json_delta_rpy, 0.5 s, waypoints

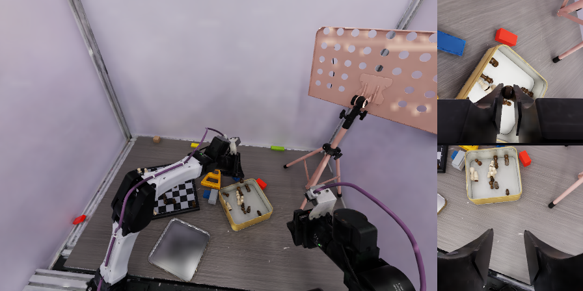R 183 -239 266, 80 29 -52, 34 -94 0, 45. L 431 -84 146, 45 -66 -60, -41 -75 52, 15. Camera -89 -22 828, 71 5 -71, 9 -100 3

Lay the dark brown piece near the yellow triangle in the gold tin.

{"right": {"position": {"x": -0.2, "y": -0.1, "z": -0.1}, "rotation": {"roll": -0.5, "pitch": 0.6, "yaw": -0.1}}, "left": {"position": {"x": -41.1, "y": -62.6, "z": -37.5}, "rotation": {"roll": -3.2, "pitch": 14.9, "yaw": 3.6}, "grip": 0.00}}
